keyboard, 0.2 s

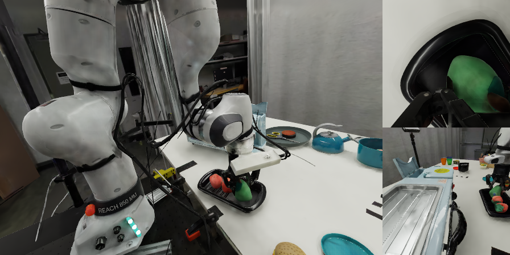R 110 424 452, -1 100 0, -98 -1 -18, 53. Camera 466, -6 33 94, 99 17 0

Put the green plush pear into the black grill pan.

> x40
